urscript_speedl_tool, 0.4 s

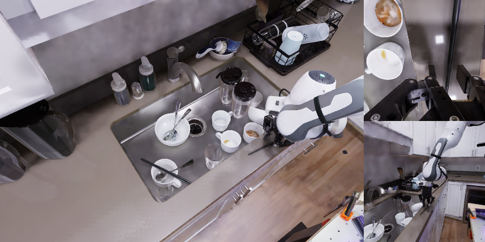R 335 822 425, -12 99 -6, 45 0 -89, 34. Camera 841, 0 85 53, 100 0 0

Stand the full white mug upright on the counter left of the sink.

speedl(in_tool([0.000, 0.000, 0.001, 0.00, 0.00, 0.00]), a=5)
rq_move(157)
